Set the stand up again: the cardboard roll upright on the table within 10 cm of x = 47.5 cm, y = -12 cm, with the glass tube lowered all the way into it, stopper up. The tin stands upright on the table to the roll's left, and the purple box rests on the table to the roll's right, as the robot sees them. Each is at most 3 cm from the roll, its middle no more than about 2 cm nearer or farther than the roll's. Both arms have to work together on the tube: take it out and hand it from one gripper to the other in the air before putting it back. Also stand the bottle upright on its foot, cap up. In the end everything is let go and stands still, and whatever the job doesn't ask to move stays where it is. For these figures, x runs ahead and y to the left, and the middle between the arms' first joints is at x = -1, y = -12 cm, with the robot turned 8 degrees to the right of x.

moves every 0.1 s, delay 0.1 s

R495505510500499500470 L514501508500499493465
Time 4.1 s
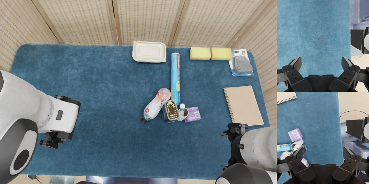C570 R564638249500600500484500401085e544555134 L440641269500600501486501401085e422555153

R490509520500498501470 L529503515499499487465
R484516533500497501473 L545505525498499480468
R482518538500496501481 L551506529498498477476
R481518539500496501490 L554505531499498474485
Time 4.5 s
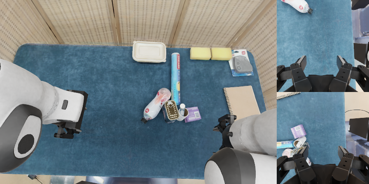C570 R559644261500600500488500401056e546551144 L457642278526597499489502401056e420552163

R480517539500496502500 L552505529498498475494
R481517539500497502500 L553505529498498475500
R481517539500496501500 L553504531499498475500
R481518539500496501500 L553504531499498475500
